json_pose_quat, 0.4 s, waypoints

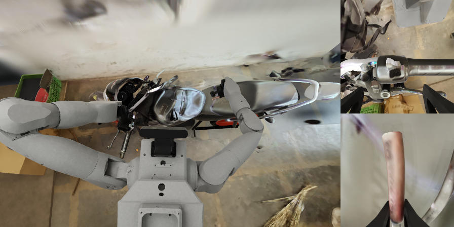R 651 -459 948, -7 -5 -100, 94 32 -8, 16. L 291 229 1255, -10 -5 -99, -98 15 9, 69. Camera -7 -21 2316, 34 -1 -94, 2 -100 1
{"right": {"position": [0.651, -0.459, 0.948], "rotation": [0.014, -0.581, -0.813, 0.041], "gripper": 0.016}, "left": {"position": [0.291, 0.229, 1.255], "rotation": [0.055, 0.650, -0.758, -0.013], "gripper": 0.069}}

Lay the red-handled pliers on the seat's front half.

{"right": {"position": [0.657, -0.462, 0.939], "rotation": [0.008, -0.579, -0.814, 0.036], "gripper": 0.000}, "left": {"gripper": 0.070}}
